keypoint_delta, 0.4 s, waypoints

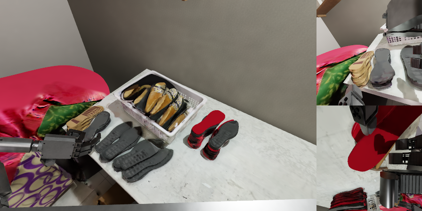R 446 614 -49, -14 92 37, 98 17 -6, 46, tips -58 -62 139, -75 -127 142, -41 -123 128, -6 -90 63. L -399 615 382, -35 48 81, 93 9 35, 129, tips -61 47 147, -95 192 126, -73 218 120, -11 105 32. Base. Camera 733, -1 72 69, 100 1 0

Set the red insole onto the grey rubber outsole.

R465485647530501518513502483t500500500i500500500m500500500r500500500 L500500500504501502496500498t500500500i500500500m500501500r500500500 B500500499
